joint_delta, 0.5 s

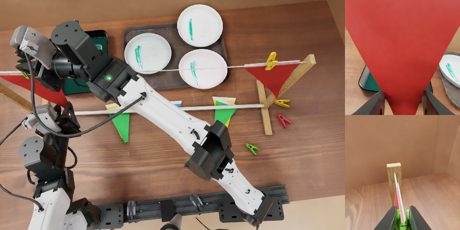R joints 52 135 139 -15 -29 -5, 350 321 363, 15 97 -17, 99 -16 -3, 12. L joints 18 55 10 31 15 -8, 314 303 180, 98 3 -22, 7 -98 20, 35. Camera 50 -6 853, 32 -2 -95, -5 -100 0

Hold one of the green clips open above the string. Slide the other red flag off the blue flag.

R503524527491504502488 L500500500500500500487
